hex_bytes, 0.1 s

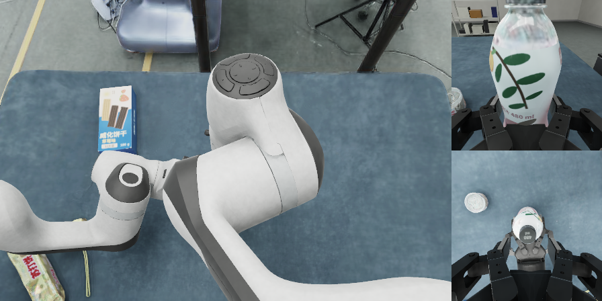R 15 602 207, -1 100 0, -23 0 -97, 51. L 12 779 209, 93 35 -14, -14 -1 -99, 61. Camera 867, -1 92 40, 100 1 0

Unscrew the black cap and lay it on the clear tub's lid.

7FC8017FF8008008006667FF806809800800800BF8
